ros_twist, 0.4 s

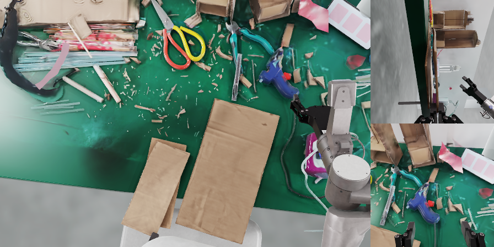R 462 -224 176, 79 14 -59, 17 -99 -1, 70. L 114 93 16, 97 -25 0, 0 0 100, 2. Camera 110 18 1125, 26 4 -97, 15 -99 0

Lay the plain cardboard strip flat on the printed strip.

right_twist: {linear: {x: 0.000, y: 0.000, z: 0.000}, angular: {x: 0.00, y: 0.00, z: 0.00}}
right_gripper: {position: 0.070}
left_twist: {linear: {x: 0.010, y: -0.016, z: -0.012}, angular: {x: 0.00, y: -0.01, z: 0.03}}
left_gripper: {position: 0.019}
